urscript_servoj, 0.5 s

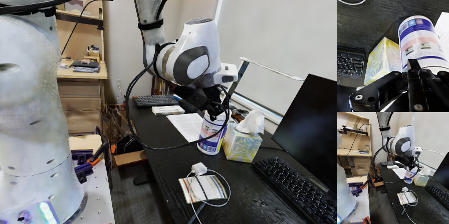R joints 0 0 7 -155 -5 185 7, 519 73 207, 47 7 -88, -12 99 1, 1. Camera 93 -337 472, 44 79 -43, 89 -43 13
servoj([-0.0032, 0.0083, 0.1226, -2.7086, -0.0894, 3.2286, 0.1176])
rq_move(253)

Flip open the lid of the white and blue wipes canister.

servoj([0.1228, 0.1355, 0.0218, -2.7274, 0.0375, 3.4555, -0.0060])
rq_move(255)
